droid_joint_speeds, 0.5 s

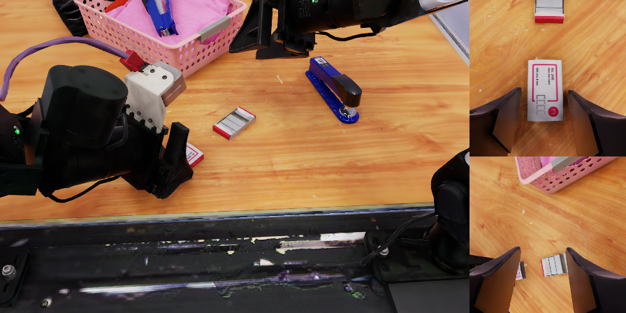R joints 26 75 35 12 -22 23, 294 -81 123, 57 68 -45, 46 -72 -51, 54. L joints -68 84 12 42 -22 -12, 163 38 19, 63 -60 -48, -69 -73 1, 52. Camera -218 -27 437, 68 -4 -74, -6 -100 0

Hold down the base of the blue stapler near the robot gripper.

[-0.19, -0.16, 0.27, -0.67, 0.21, -0.32, 0.32, 0.05, -0.15, 0.02, 0.13, 0.10, 0.05, 0.39]
